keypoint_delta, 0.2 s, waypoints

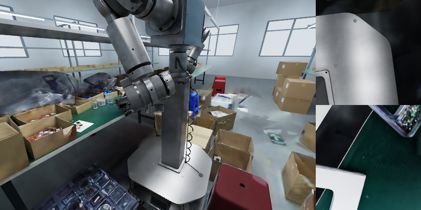R -189 381 951, -2 100 2, 73 3 -69, 61, tips -105 -37 152, -143 -110 147, -110 -121 149, -52 -80 42, -35 -101 42. L -129 363 784, 34 94 -5, -94 34 -6, 122, tips -106 26 157, -170 154 140, -147 176 141, -47 83 40, -29 104 39. Camera 401, 0 37 93, 100 0 0

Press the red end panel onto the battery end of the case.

R501499497503501496496501504t500500500i500500501m500500501r500500499l500500500 L504499496506499501497501500t500501500r500500499l500500500
